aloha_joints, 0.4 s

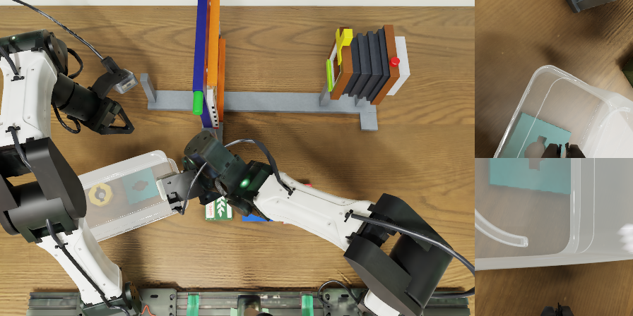R joints 54 103 62 -7 -6 -64, 268 133 92, 31 58 -75, 79 28 55, 0. L joints 14 117 101 -90 32 57, 344 250 146, -9 -56 -82, -57 -65 51, 0. Camera 22 31 890, 33 -1 -94, 0 -100 1
[0.253, 2.043, 1.770, -1.565, 0.561, 0.988, 0.00, 0.935, 1.803, 1.090, -0.127, -0.096, -1.113, 0.00]

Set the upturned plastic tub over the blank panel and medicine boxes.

[0.385, 1.927, 1.616, -1.484, 0.623, 0.674, 0.00, 0.943, 1.802, 1.089, -0.126, -0.077, -1.106, 0.00]
